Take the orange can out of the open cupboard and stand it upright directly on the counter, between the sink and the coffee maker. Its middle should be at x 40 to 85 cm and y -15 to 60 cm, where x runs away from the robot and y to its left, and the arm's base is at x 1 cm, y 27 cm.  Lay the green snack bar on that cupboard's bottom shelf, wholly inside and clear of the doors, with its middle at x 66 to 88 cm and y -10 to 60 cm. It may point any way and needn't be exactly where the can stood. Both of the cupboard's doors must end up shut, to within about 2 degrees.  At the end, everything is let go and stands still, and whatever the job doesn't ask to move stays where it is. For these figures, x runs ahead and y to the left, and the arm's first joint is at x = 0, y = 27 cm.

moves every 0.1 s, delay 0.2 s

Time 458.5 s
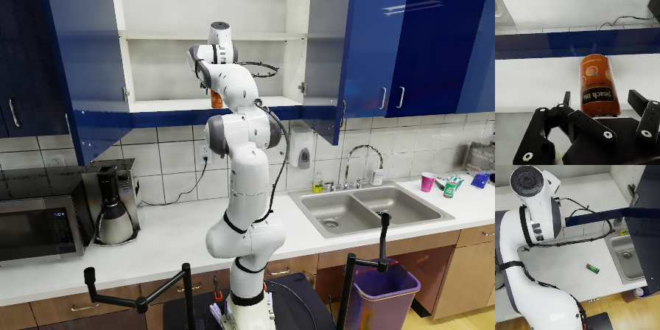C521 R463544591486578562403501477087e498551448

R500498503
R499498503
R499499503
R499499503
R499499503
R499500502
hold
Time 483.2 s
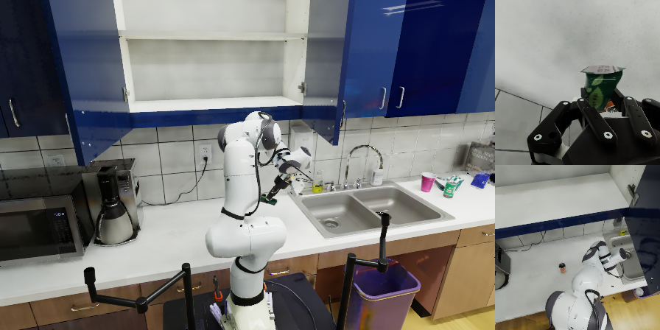C521 R525680586452585521458499409042e502564484

R460416468503517501490
R461415470504517502490
R462413473504517502490
R464413475504517502490
R468413477504517501490
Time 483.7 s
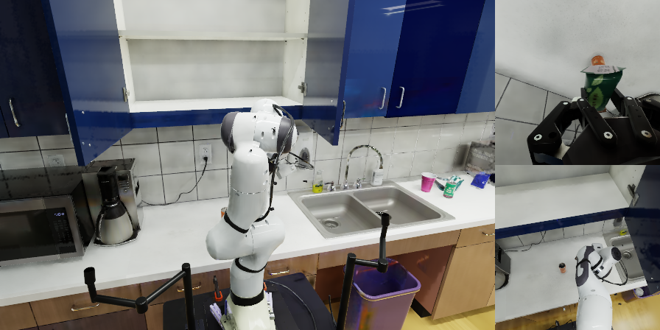C521 R510648575458586530439498421042e509551447

R471415479504518500490
R473416481502517500490
R474418481501517501490
R477417484500517501490
R479415487500517500490
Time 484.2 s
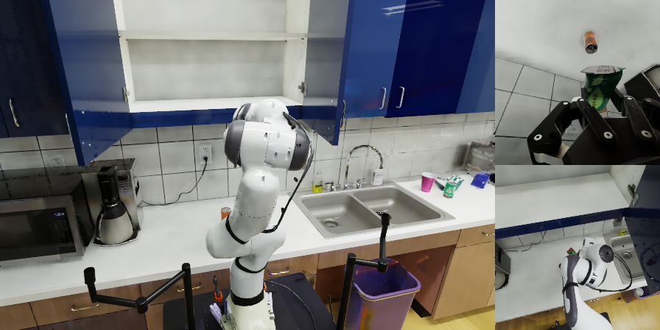C521 R497615567465584541424500435042e513553422

R479414490499516500490
R479414492499516500490
R479414494499516500490
R478414495499517500490
R477415499499517500490
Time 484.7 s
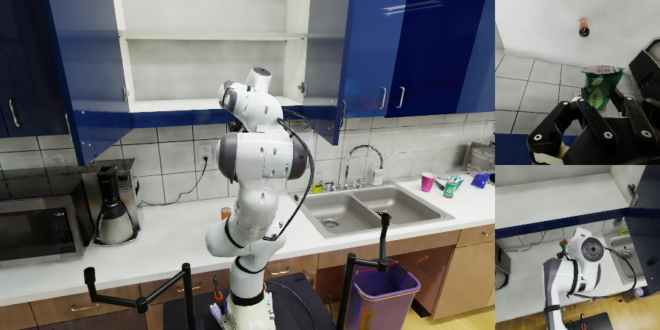C521 R488584559473583548413500451042e510555411

R476415502498517500490
R476424515498517500490
R476432529498517500490
R476450551497512500490
R475465567497507500490
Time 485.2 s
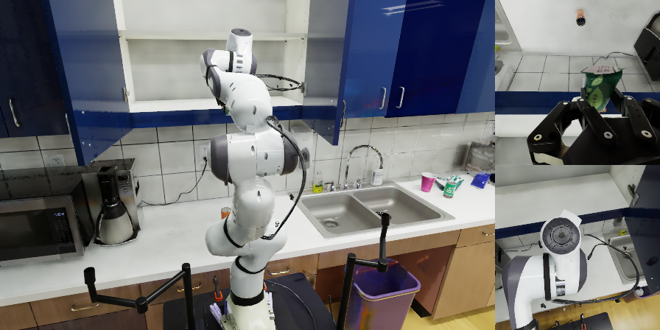C521 R479553554484583554404501471043e504554413

R477484586497503500490
R478498598497502501490
R480508600497501501490
R481512598
R483511588
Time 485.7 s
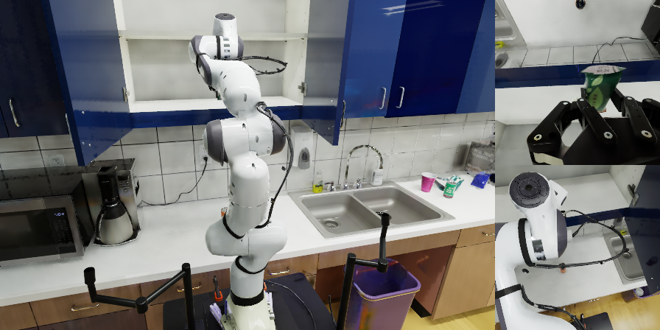C521 R471543573489583555402501479043e499550436

R484509578
R486509563
R487511551
R489515537
R490519527
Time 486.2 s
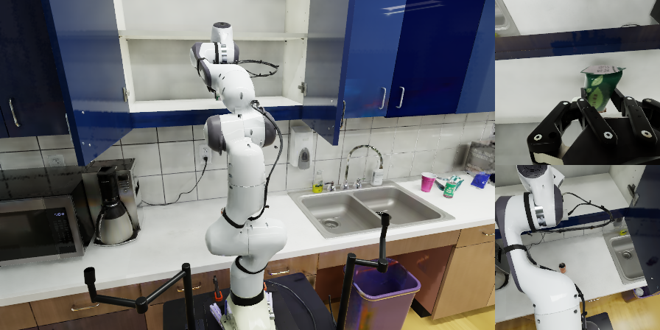C521 R467548599490584554402501480043e496553461

R491519520
R492518516
R493516513
R493516511
R494514510
